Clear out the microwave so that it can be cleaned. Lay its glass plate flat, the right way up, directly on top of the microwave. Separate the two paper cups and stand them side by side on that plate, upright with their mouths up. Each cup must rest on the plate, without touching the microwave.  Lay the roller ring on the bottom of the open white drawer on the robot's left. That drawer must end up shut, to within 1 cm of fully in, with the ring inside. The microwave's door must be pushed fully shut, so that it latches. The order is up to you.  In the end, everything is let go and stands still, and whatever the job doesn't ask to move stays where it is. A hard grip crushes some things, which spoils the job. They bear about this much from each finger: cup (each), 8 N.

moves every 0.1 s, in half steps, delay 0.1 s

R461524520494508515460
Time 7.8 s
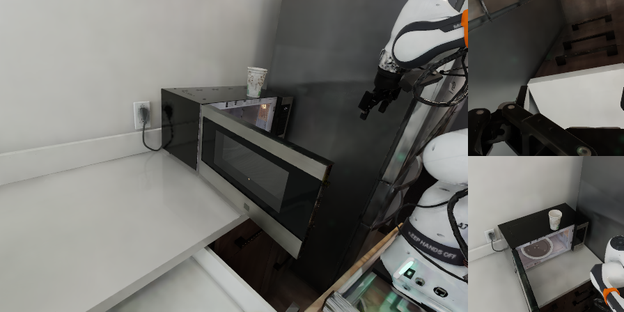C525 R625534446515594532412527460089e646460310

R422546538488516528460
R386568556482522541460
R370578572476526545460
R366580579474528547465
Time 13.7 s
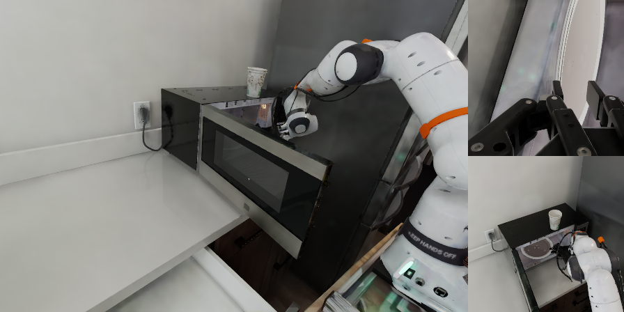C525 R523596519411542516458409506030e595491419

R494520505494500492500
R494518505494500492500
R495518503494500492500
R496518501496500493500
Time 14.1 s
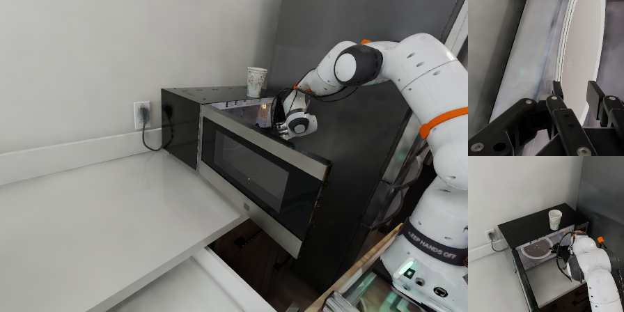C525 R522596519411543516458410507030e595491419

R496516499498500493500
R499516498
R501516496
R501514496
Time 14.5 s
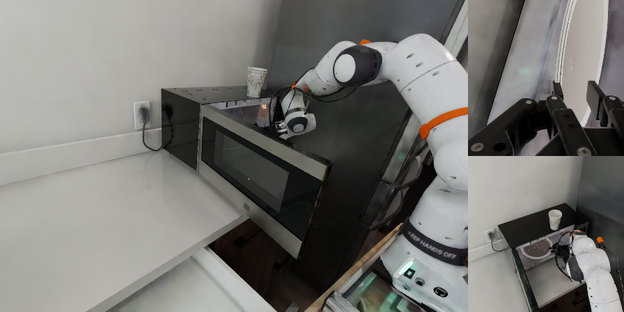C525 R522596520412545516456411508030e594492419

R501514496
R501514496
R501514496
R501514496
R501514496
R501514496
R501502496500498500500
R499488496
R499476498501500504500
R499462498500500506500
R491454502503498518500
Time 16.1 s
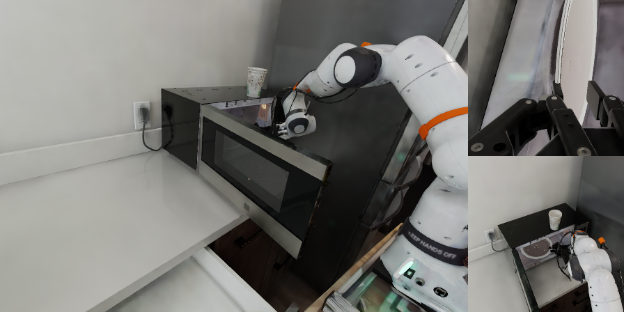C525 R520595520409539513462408509030e596493421

R448444527511498533500
R452444528511500533500
R447444530511500533500
R445446530511500533500
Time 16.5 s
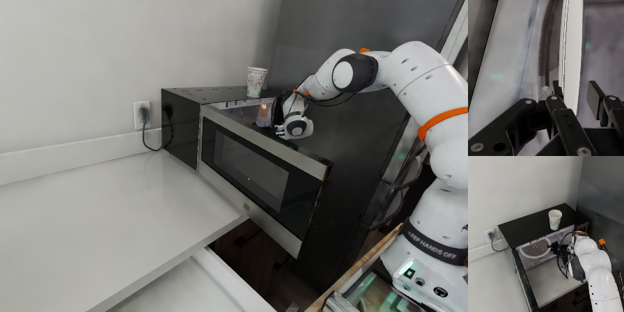C525 R516594521406531512470405508030e597497423

R500500500500500500500
R500500500
R507502496
R507502496
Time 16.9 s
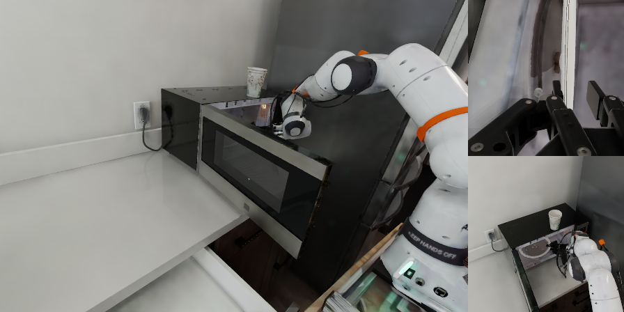C525 R514593522405529512472404507030e597498423

R507500496
R507500496
R507490496503502505500
R509478496504502514500
R509468496509502519500
R507456498511502526500
R502456501511502526500
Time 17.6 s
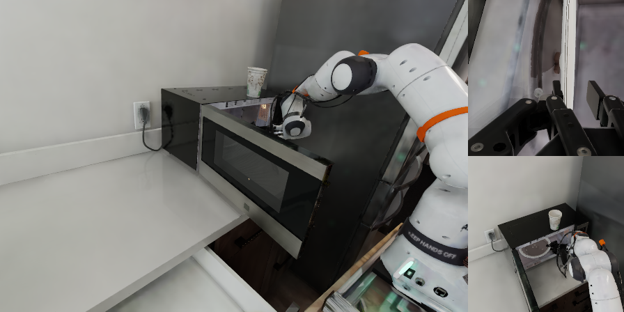C525 R514593522405528512472404507030e597499424

R496456505510504524500
R491460510509504519500
R486462513508504515500
R481464515509502513500
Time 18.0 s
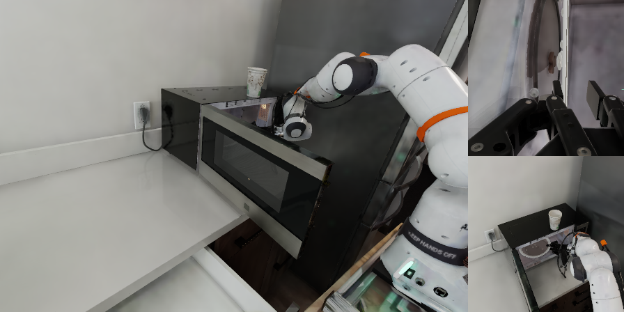C525 R514592522404524512476403506030e598499424

R476464518509502513500
R476464518509502513500
R478466517507504512500
R481466515507504512500
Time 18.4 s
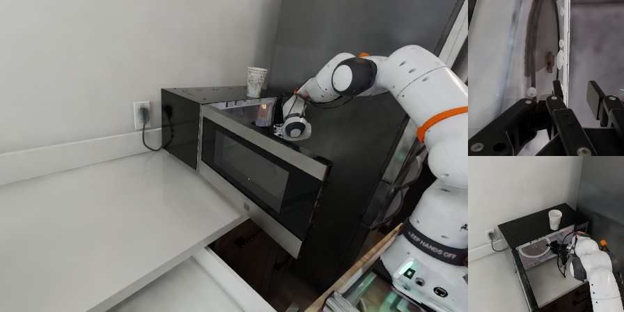C525 R514591522404524512477403505030e598500425

R483468514507504512500
R483468514507504512500
R483468514507504512500
R485468514507504512500
R488470511505502510500
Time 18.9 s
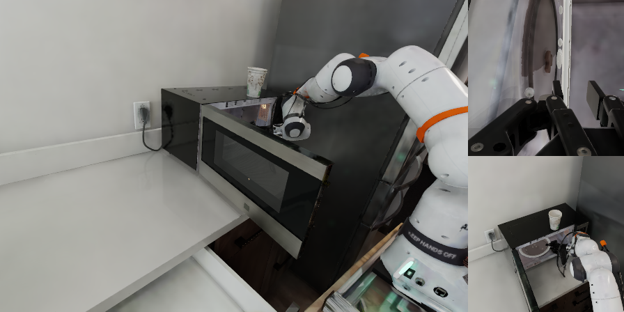C525 R513591523403522513478403505030e598500425

R493474508506502508500
R499480504505500506500
R504484501
R506490500
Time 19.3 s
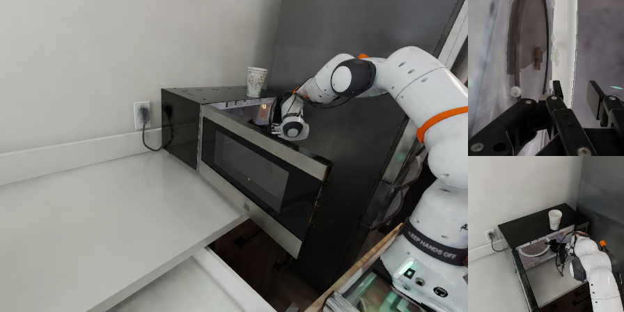C525 R511588524403519515481402503030e598501425

R507492498
R507496498
R507498498
R507498498
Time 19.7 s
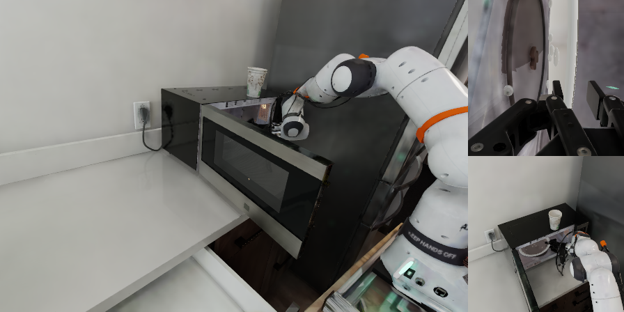C525 R511587524403518514482402502030e598501425

R505500497
R503500497
R504500495
R502500494
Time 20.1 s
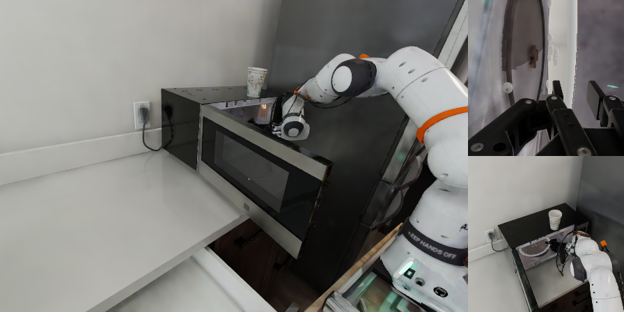C525 R511587525403518514483402503030e598501425

R502500494
R502500494
R502500494
R501500496
R501498496
R501498496
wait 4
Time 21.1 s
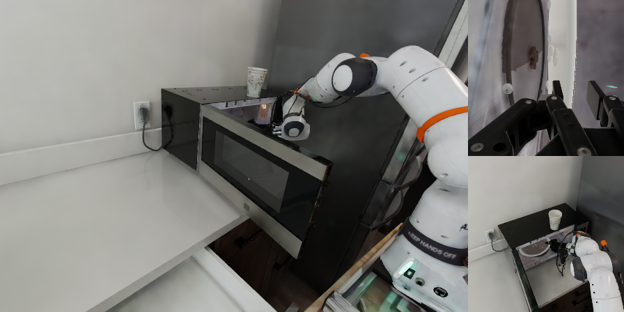C525 R511587524403518514483402503030e598500425

hold
hold
R500502500500500500470
R500502500500500500470
R500500500500500500472
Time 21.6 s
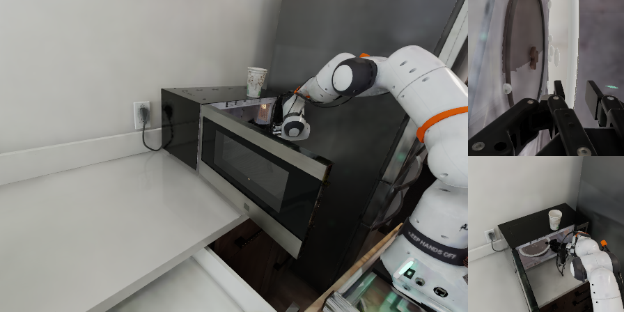C525 R512587524403518514482402503023e598500425

R498500501500500500483
R497496503500500500488
R496492507500500500489
R496492507500500500489
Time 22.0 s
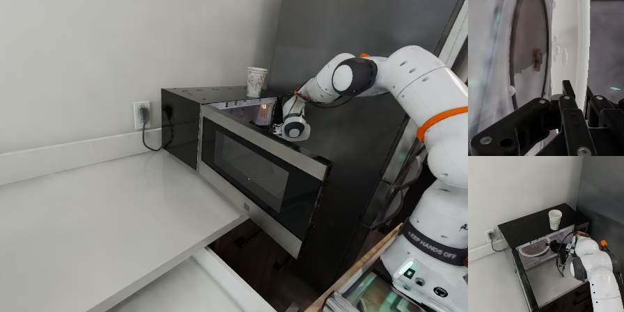C525 R512588523403519514482402503012e598500425

R496492507
R496492507
R496492507
R496494505
R517486492500502508490
R537480480499504516490
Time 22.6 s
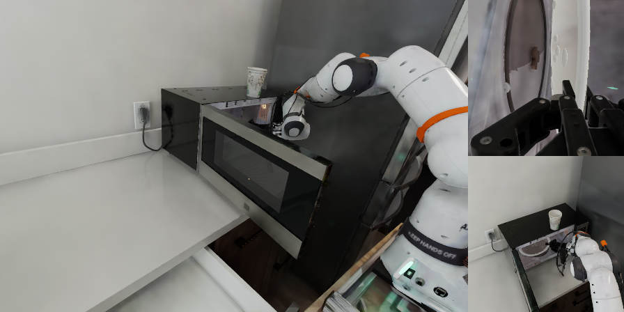C525 R512587524403518514482402502012e599500425

R561474455500506521490
R580468434503508526490
R589464416503510526490
R593460402503510524490
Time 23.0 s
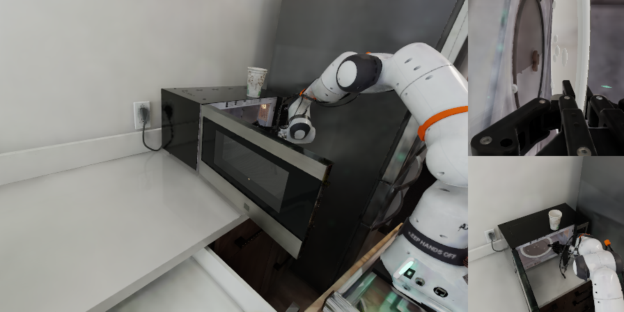C525 R519587520402514514487401502012e602496425

R595456390504510522490
R595450384505510520490
R598444379503512518490
R601440375502512515490
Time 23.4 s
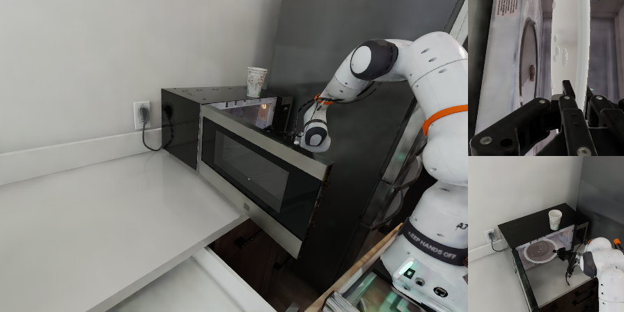C525 R532585506402507516493400502012e609487422

R604434372502512513490
R607432369503510511490
R610430366502508509490
R611430364502506507490
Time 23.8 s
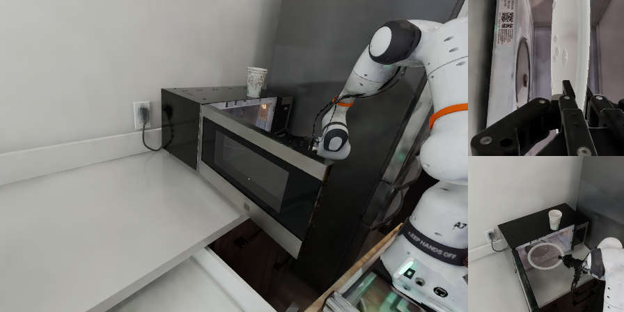C525 R546581491402504521497400502012e616475416

R608426365502506507490
R607420365504506507490
R590398372506508508490
R573378378505510510490
